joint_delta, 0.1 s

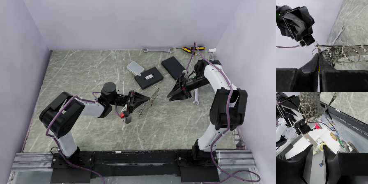R joints -2 101 78 -82 -56 12, 251 -169 199, -10 83 -54, -42 -53 -74, 18. L joints -37 101 39 57 63 76, 249 -55 177, -18 -98 -2, -31 8 -95, 2. Camera -178 11 957, 52 -3 -86, -2 -100 2

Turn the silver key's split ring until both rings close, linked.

R483438516521586451507 L482507443636411332498
